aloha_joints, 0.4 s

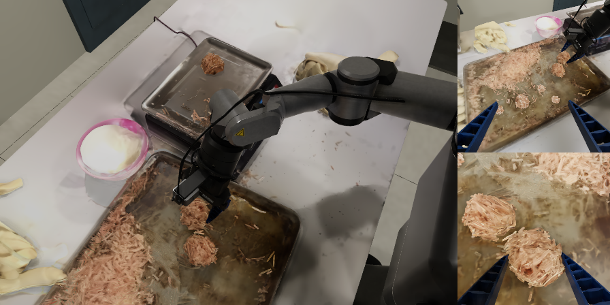R joints -89 -20 63 -51 88 -64 56, 483 125 21, 8 49 -87, 99 -16 0, 73. L joints 44 59 90 -122 -56 -81 -68, 243 414 269, 75 -31 -58, -37 -93 1, 101. Camera 288 341 770, 24 -46 -86, -87 -48 2
[0.771, 1.023, 1.564, -2.125, -0.983, -1.416, -1.187, 1.00, -1.558, -0.346, 1.099, -0.898, 1.529, -1.123, 0.983, 0.72]

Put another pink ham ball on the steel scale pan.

[0.771, 1.023, 1.564, -2.125, -0.983, -1.416, -1.187, 1.00, -1.588, -0.596, 1.087, -1.278, 1.559, -1.169, 1.327, 0.69]
